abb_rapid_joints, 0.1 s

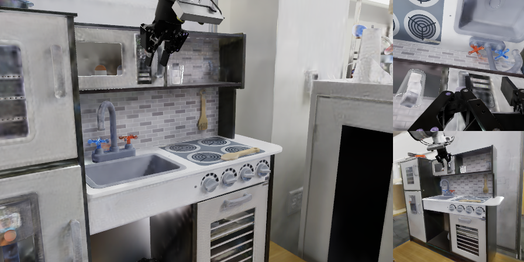R joints 18 20 -14 -95 12 140 -14, 757 88 278, 45 10 -89, -20 98 1, 48. Camera -2 473 273, 81 -55 -21, -56 -83 0
MoveAbsJ [18.2,19.6,-13.9,-95.0,11.8,140.1,-14.0], vmax, fine, tool0;
g_MoveTo 47.6;

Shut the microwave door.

g_MoveTo 47.8;
